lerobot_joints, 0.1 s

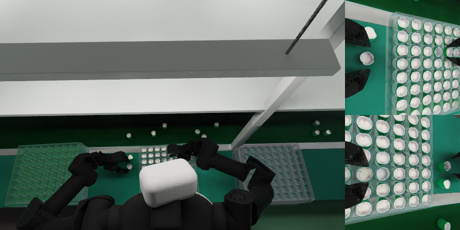R joints -35 -42 66 -119 -6 52 46, 316 -18 46, -3 50 -86, 100 4 0, 30. L joints 19 63 -9 -124 0 27 -59, 281 231 61, 2 -50 -86, -100 -5 0, 43. Camera 21 -14 1334, 41 -1 -91, -2 -100 0
{"right_j1.pos": -34.8, "right_j2.pos": -41.7, "right_j3.pos": 65.6, "right_j4.pos": -119.4, "right_j5.pos": -6.0, "right_j6.pos": 52.1, "right_j7.pos": 46.3, "right_grip.pos": 33, "left_j1.pos": 19.1, "left_j2.pos": 62.7, "left_j3.pos": -8.5, "left_j4.pos": -124.5, "left_j5.pos": -0.1, "left_j6.pos": 26.9, "left_j7.pos": -58.9, "left_grip.pos": 46}

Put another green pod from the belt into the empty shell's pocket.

{"right_j1.pos": -34.3, "right_j2.pos": -41.6, "right_j3.pos": 65.8, "right_j4.pos": -118.5, "right_j5.pos": -5.8, "right_j6.pos": 51.2, "right_j7.pos": 45.9, "right_grip.pos": 19, "left_j1.pos": 19.7, "left_j2.pos": 63.3, "left_j3.pos": -7.4, "left_j4.pos": -125.5, "left_j5.pos": 0.6, "left_j6.pos": 27.7, "left_j7.pos": -59.2, "left_grip.pos": 46}
